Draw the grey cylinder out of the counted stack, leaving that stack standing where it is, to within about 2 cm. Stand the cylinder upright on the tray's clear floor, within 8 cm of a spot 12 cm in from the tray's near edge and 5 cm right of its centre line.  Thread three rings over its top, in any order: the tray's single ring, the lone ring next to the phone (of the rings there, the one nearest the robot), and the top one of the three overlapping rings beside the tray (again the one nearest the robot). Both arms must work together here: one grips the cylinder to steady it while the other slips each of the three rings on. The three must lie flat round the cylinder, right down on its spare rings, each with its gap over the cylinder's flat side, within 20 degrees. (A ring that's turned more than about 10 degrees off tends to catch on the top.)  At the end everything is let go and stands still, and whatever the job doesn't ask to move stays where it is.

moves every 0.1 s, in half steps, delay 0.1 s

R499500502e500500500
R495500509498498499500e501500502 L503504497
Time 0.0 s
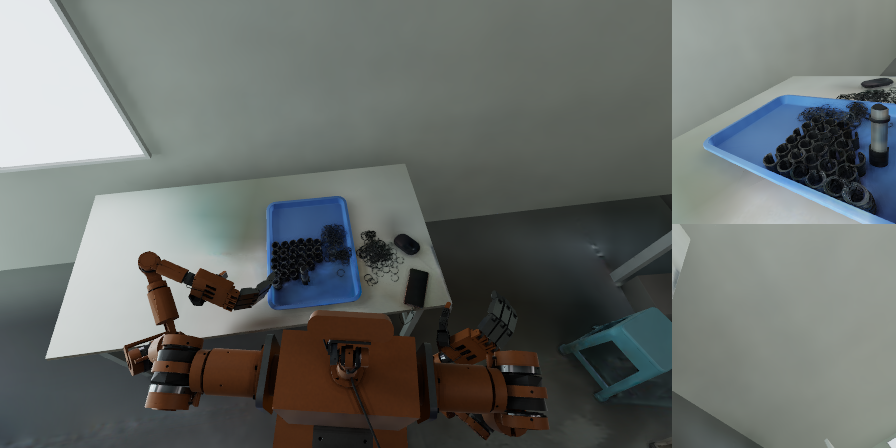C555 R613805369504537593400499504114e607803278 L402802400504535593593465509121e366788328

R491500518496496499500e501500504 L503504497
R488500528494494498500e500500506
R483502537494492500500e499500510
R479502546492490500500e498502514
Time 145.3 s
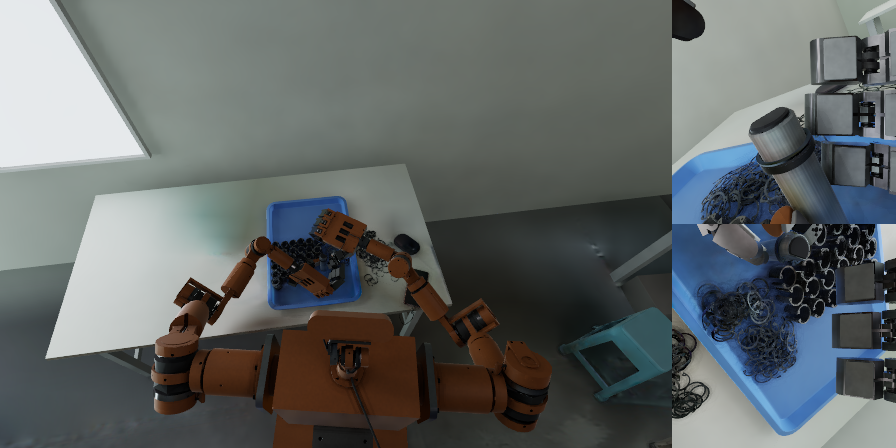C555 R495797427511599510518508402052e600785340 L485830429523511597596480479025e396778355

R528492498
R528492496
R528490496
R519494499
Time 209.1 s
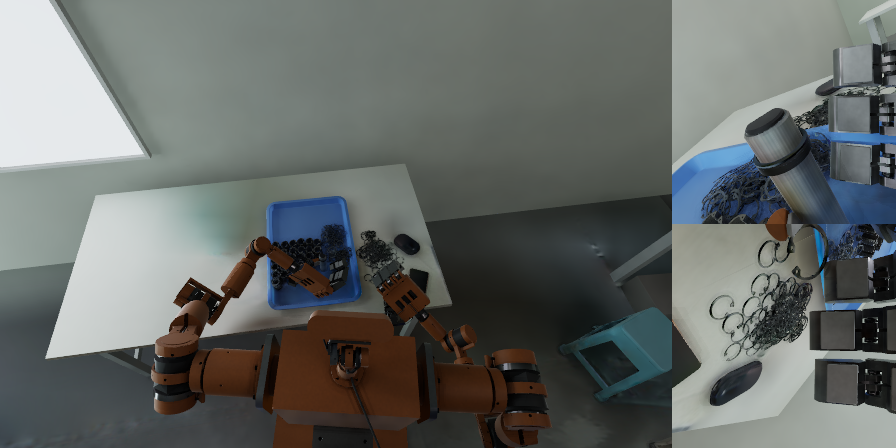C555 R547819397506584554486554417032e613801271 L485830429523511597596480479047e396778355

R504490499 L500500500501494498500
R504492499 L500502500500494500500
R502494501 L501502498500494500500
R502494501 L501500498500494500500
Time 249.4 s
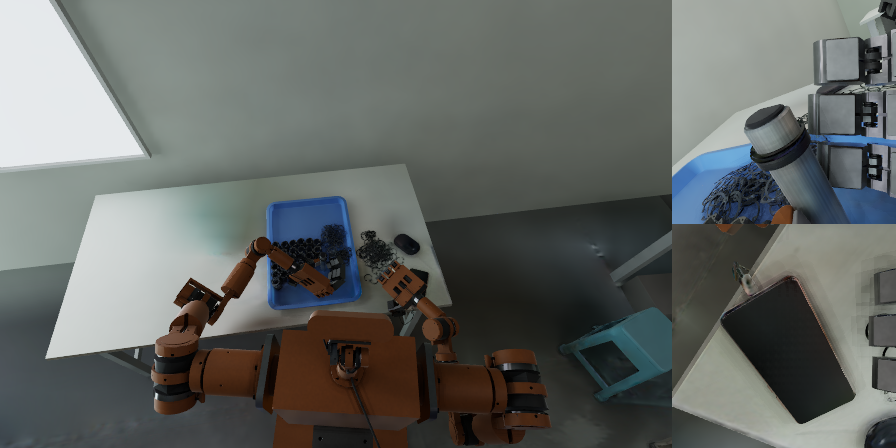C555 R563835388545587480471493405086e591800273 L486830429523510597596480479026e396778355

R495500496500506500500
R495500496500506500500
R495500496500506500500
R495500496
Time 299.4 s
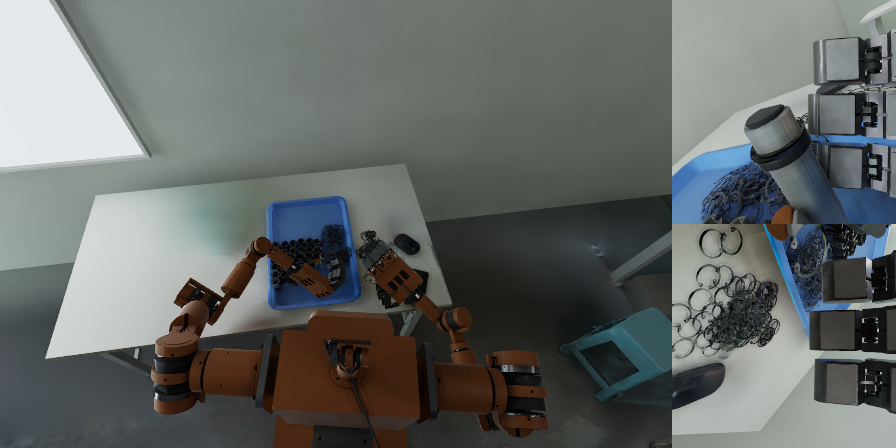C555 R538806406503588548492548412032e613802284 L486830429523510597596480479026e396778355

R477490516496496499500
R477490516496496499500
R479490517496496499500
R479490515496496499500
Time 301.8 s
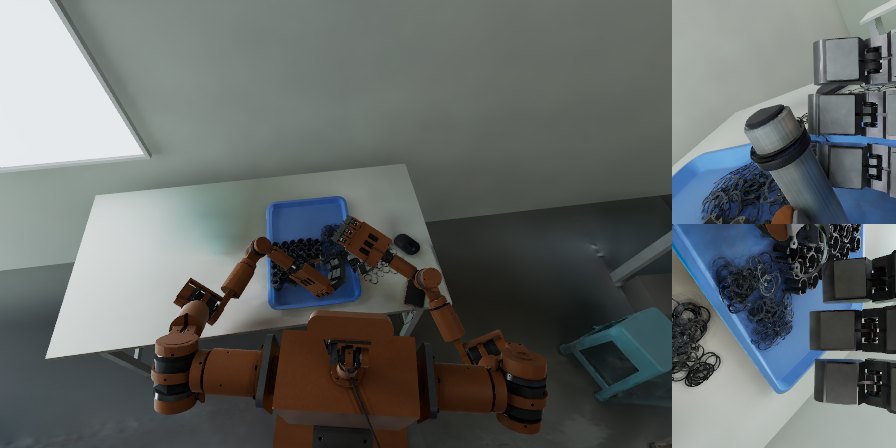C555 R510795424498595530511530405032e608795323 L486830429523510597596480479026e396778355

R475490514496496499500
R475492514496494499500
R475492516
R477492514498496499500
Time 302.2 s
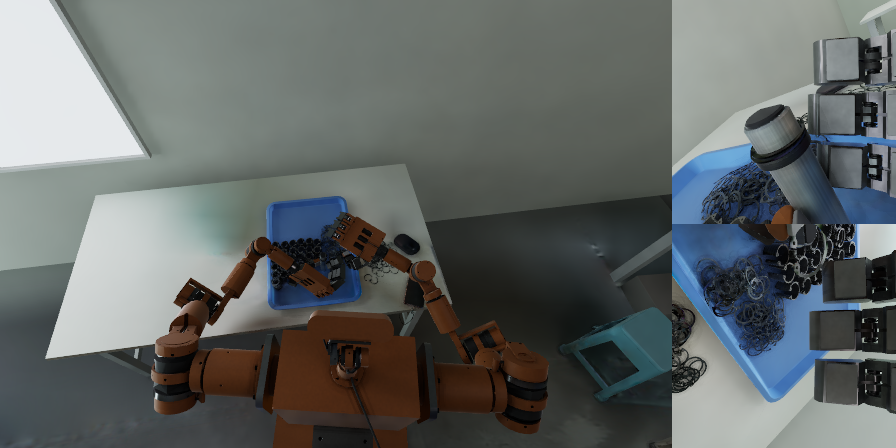C555 R505794427498596527515527405032e605793329 L486830429523510597596480479026e396778355

R475496507
R472500504
R470504504498500499500
R470504504
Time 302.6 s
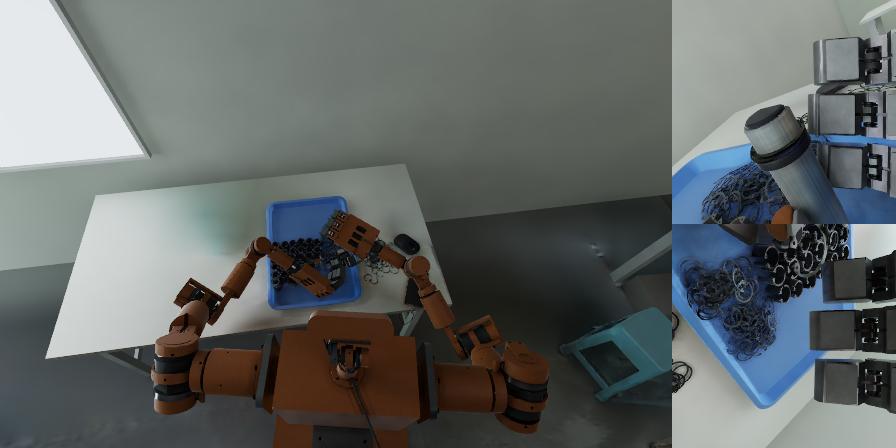C555 R499794428498597526516526405032e601791332 L486830429523510597596480479026e396778355

R472504504
R470504502499498502500
R470504504
R472502502
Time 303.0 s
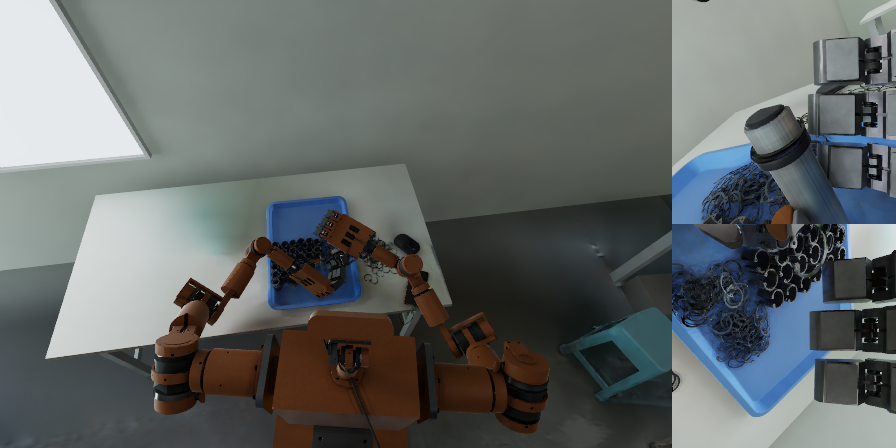C555 R493795429498597525517525405032e596789333 L486830429523510597596480479026e396778355

R477508502
R479516500
R481518501
R482516499
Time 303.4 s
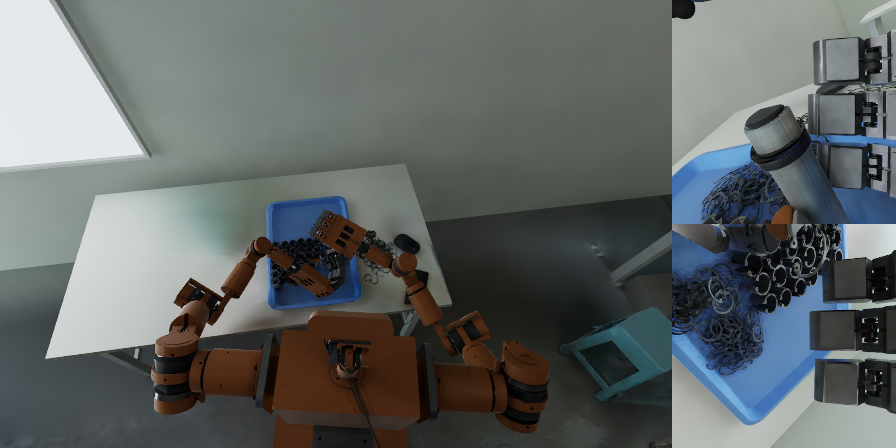C555 R489797430497597526517526405032e592789334 L486830429523510597596480479026e396778355

R484516499
R484514499
R486512498
R490508499
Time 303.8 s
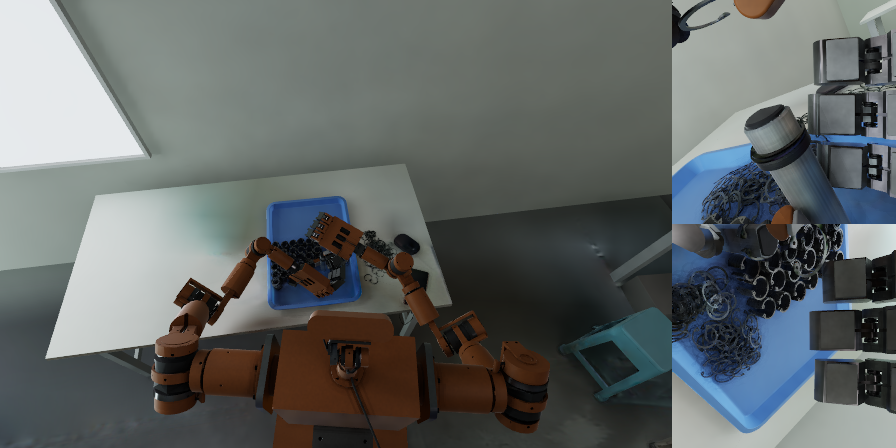C555 R486800430497597526517526405032e589788333 L486830429523510597596480479026e396778355

R496508501
R498510499
R499512498
R498512499
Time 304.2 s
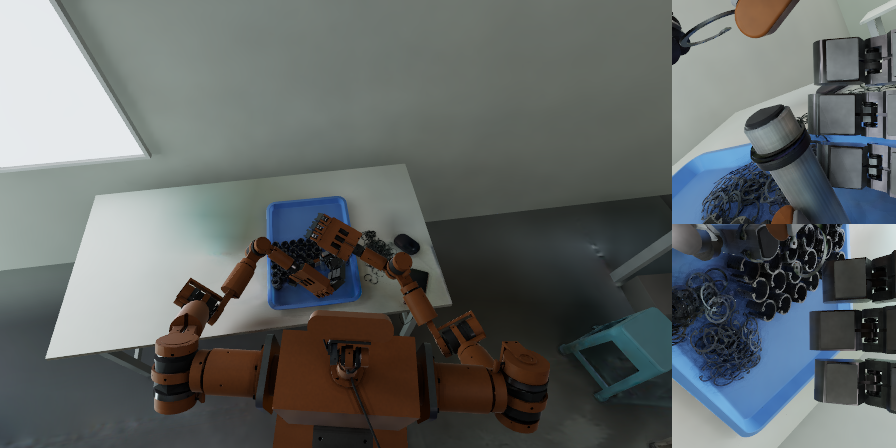C555 R485802430497597526517526405032e588788333 L486830429523510597596480479026e396778355

R500510500e507498506
R500508500e510498507
R499508498
R500506500
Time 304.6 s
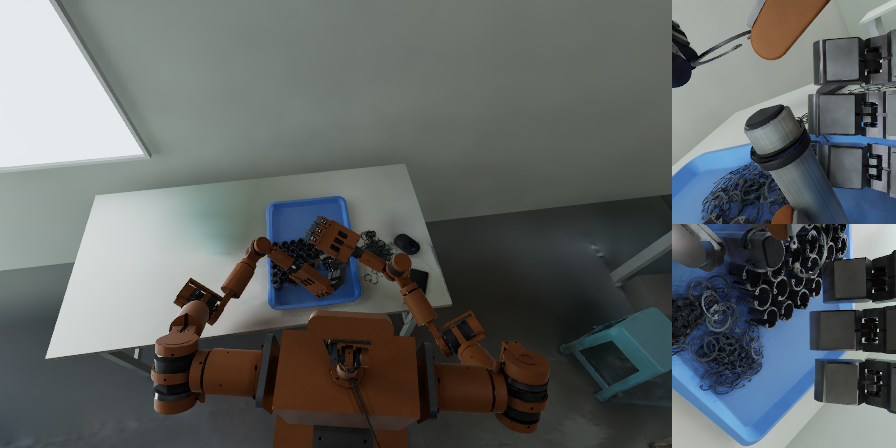C555 R484805429497597525517525405032e588788333 L486830429523510597596480479026e396778355

R500506500
R500504500
R498504499
R498504499
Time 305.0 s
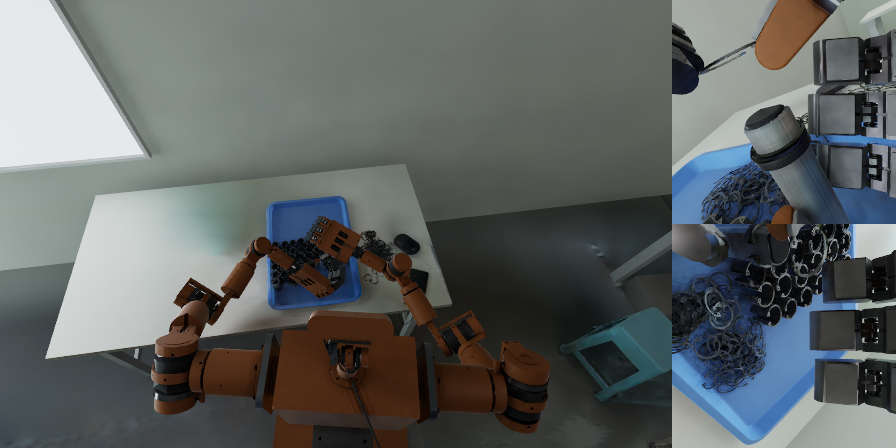C555 R485806430497597526517526405032e588788333 L486830429523510597596480479026e396778355

R500504500
R500504500
R500504500
R500504500
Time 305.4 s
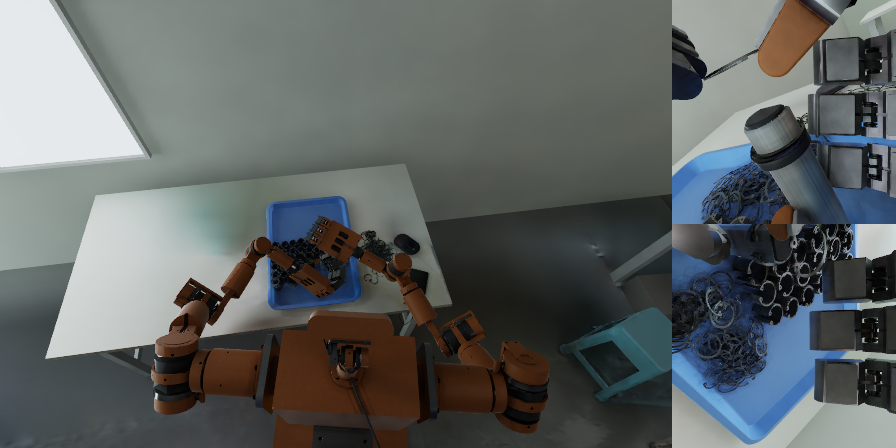C555 R485807430497597526517526405032e588788333 L486830429523510597596480479026e396778355

R498504499e509498507
R498504499e509498507
R501506498
R502504501
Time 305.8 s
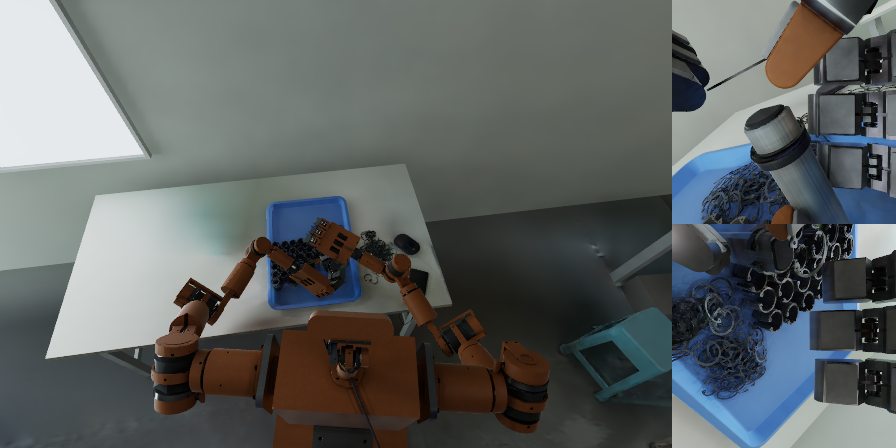C555 R484808429497597525517525405032e589788334 L486830429523510597596480479026e396778355

hold
hold
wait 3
R500502500
R500504500
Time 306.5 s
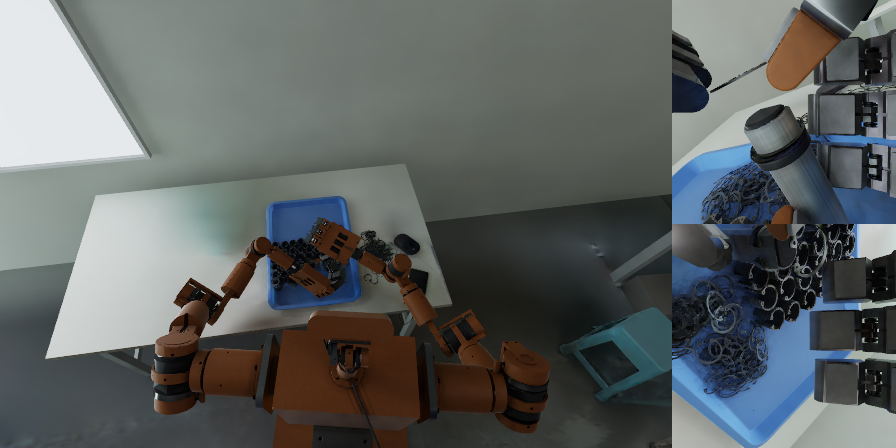C555 R484808430497597525517526405032e589788334 L486830429523510597596480479026e396778355

R500506500
R500506500
R500506500
hold
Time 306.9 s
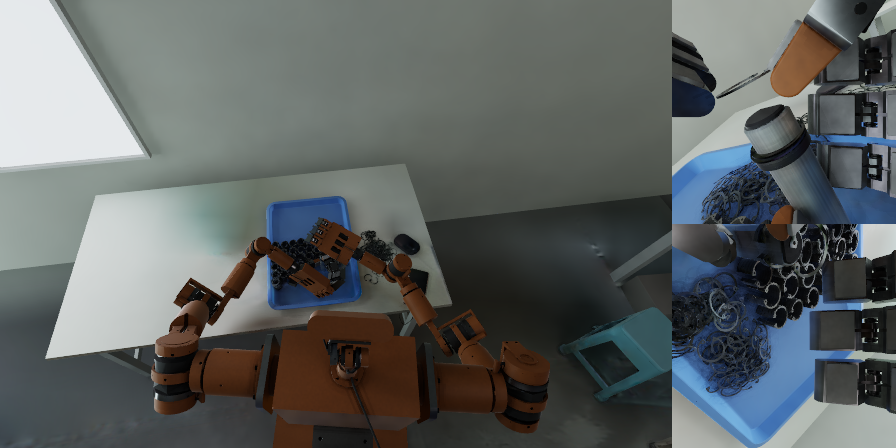C555 R485809430497597526517526405032e589788334 L486830429523510597596480479026e396778355

R500504500
R500504500e506496508
R500504500e508496509
R500506500
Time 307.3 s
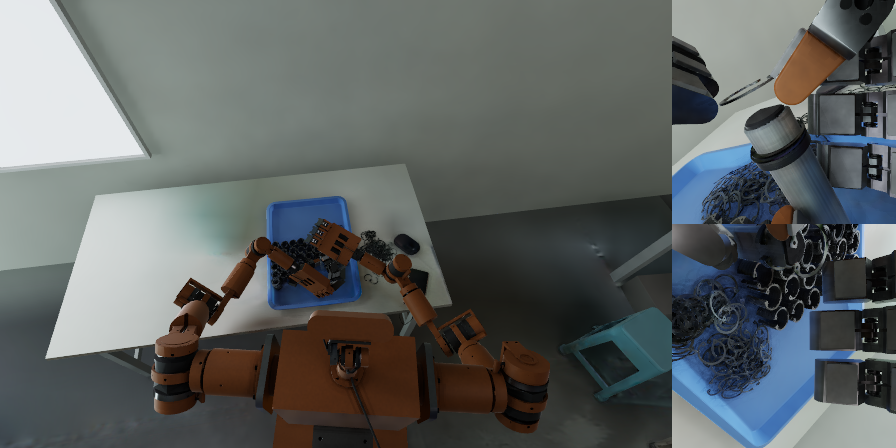C555 R484810429497597525517526405032e589788334 L486830429523510597596480479026e396778355

R499504502
R500506500
hold
hold
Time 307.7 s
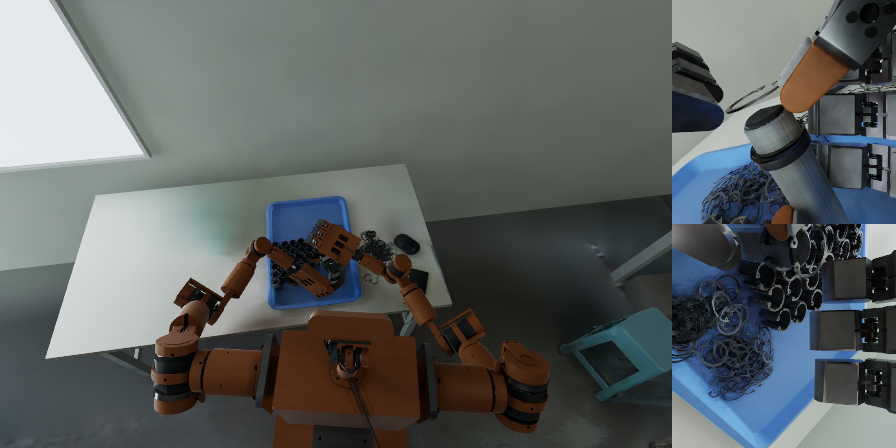C555 R485811430497597525517525405032e589788334 L486830429523510597596480479026e396778355

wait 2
R500502500
R500504500
R500504500
R500506500
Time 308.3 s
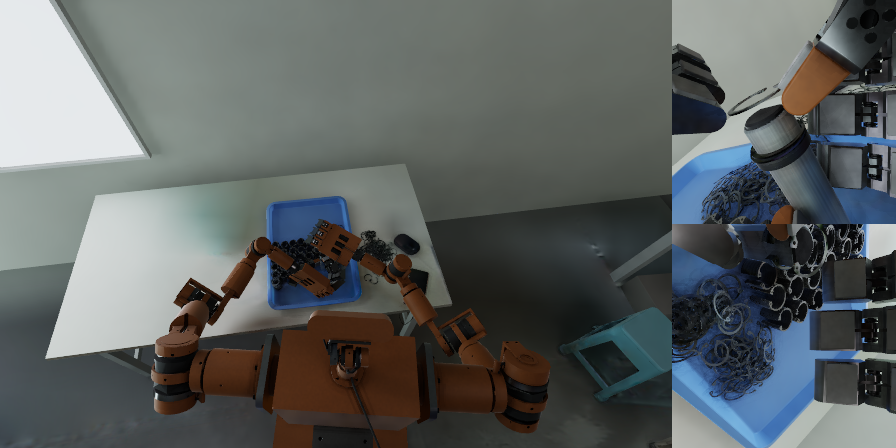C555 R485812430497597525517526405032e589788334 L486830429523510597596480479026e396778355

R500506500
hold
hold
hold
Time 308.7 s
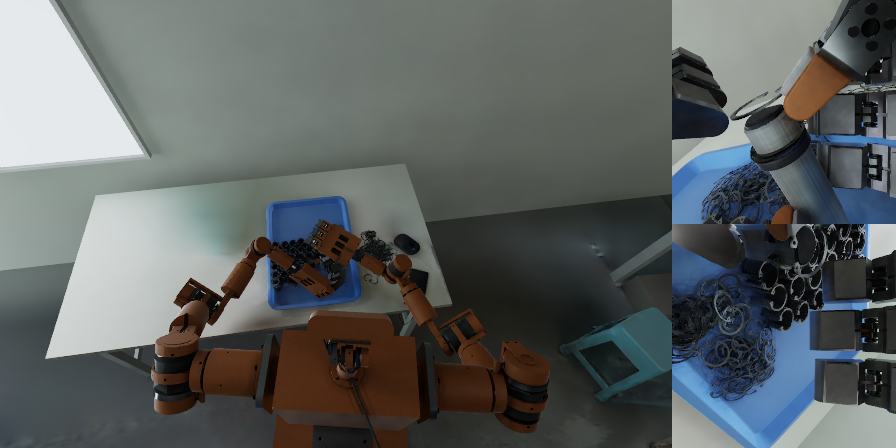C555 R485813430497597526517526405032e589788334 L486830429523510597596480479026e396778355

hold
hold
R501504498
R499504498
R498502499
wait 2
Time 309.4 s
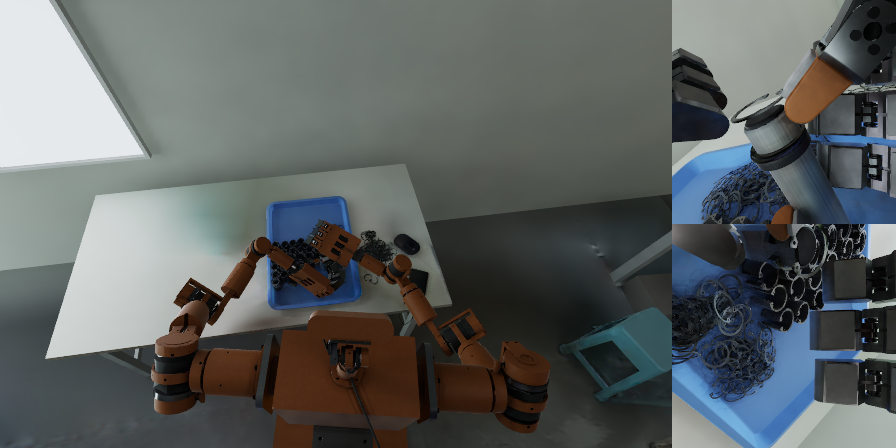C555 R485813430497597526517526405032e588788334 L486830429523510597596480479026e396778355

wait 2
R500504500
R501506498
R499504498
R499504498
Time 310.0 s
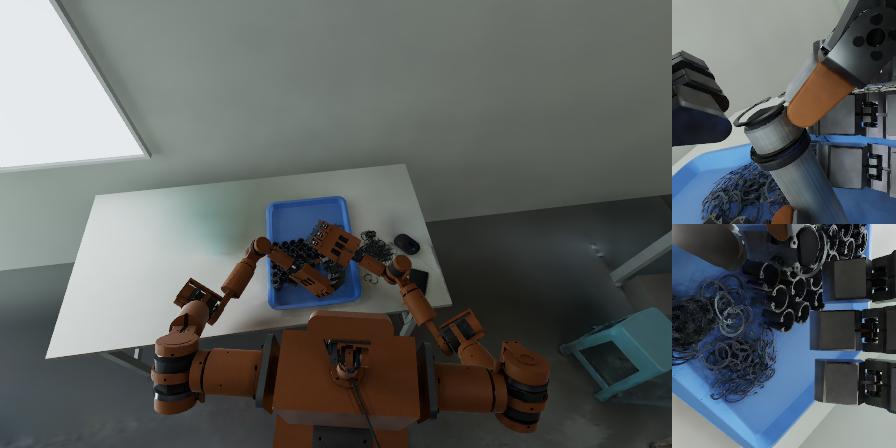C555 R485814430497597526517526405032e588788334 L486830429523510597596480479026e396778355

hold
hold
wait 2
R500502500
R500504500
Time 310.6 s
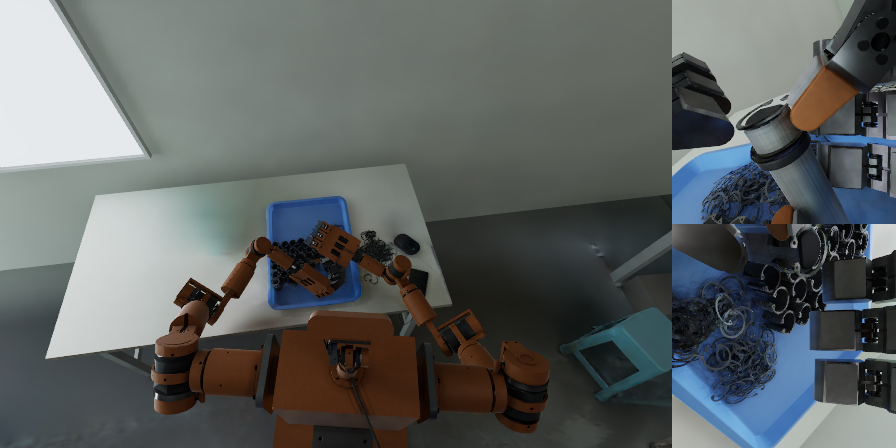C555 R485814430497597526517526405032e588788334 L486830429523510597596480479026e396778355

R500504500
R500506500
hold
R500504500
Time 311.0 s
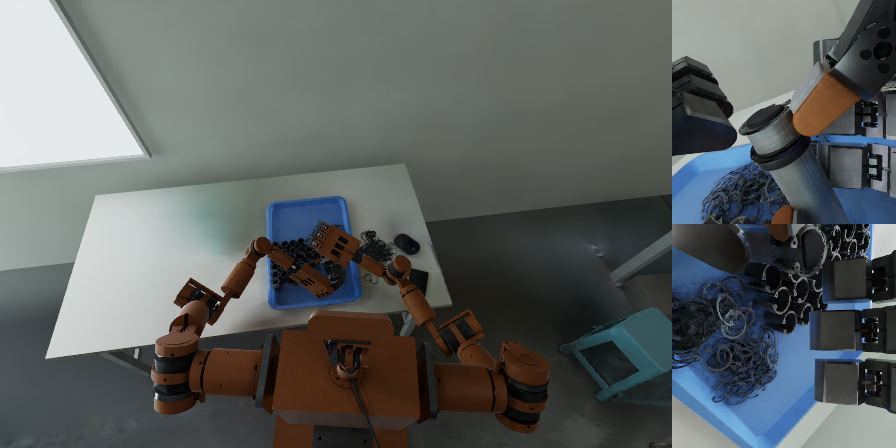C555 R485815430497597526517526405032e588788334 L486830429523510597596480479026e396778355

R502504501
R500504500
hold
Re509498507
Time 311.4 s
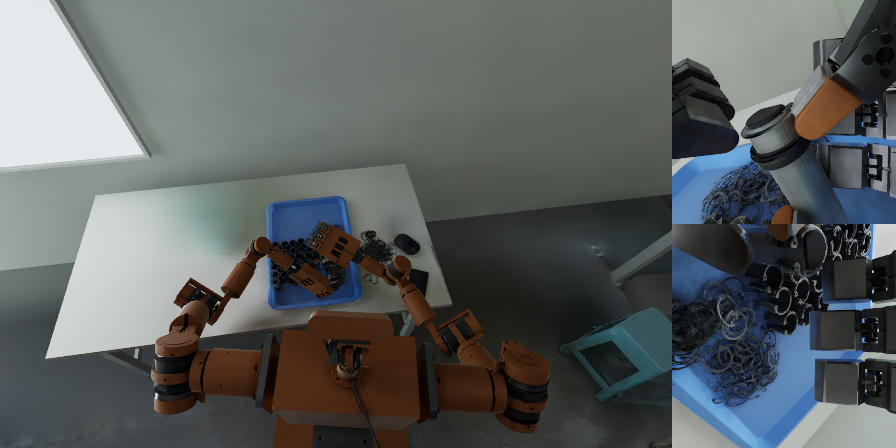C555 R485815430497597526517526405032e588788334 L486830429523510597596480479026e396778355

Re509498507
hold
hold
hold
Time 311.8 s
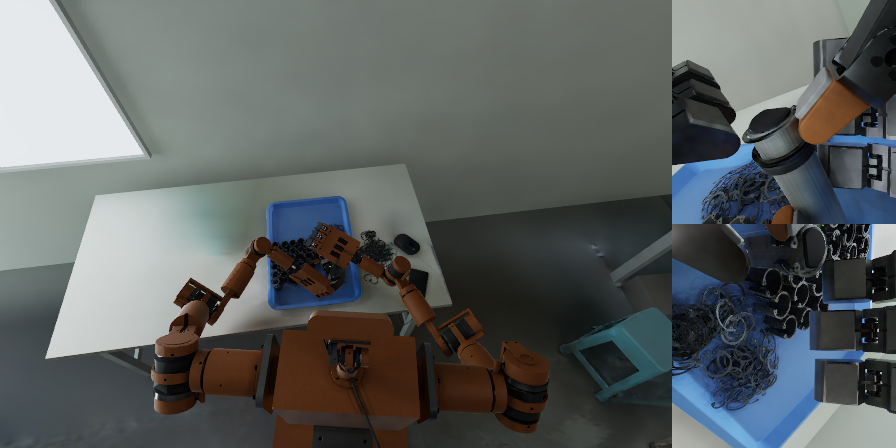C555 R484816429496597525517525405032e588788334 L486830429523510597596480479026e396778355

hold
hold
hold
R502502501
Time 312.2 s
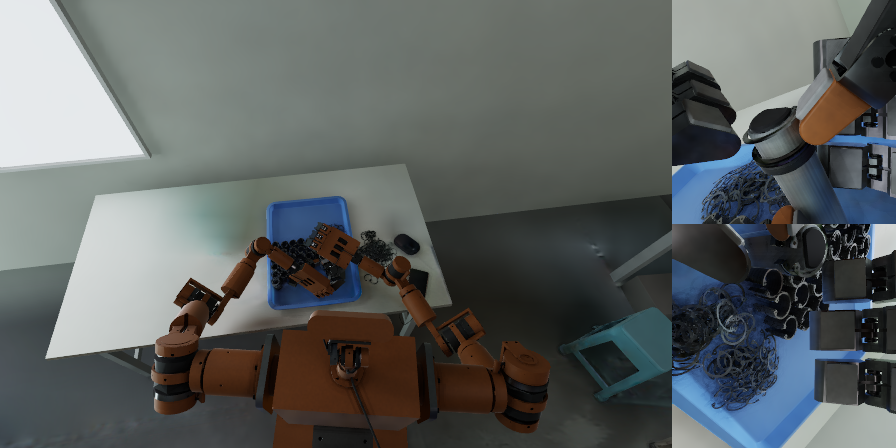C555 R484816429497597525517525405032e588788334 L486830429523510597596480479026e396778355

hold
R500502500498500499510
R501504498498500499510
R502504499500500500512
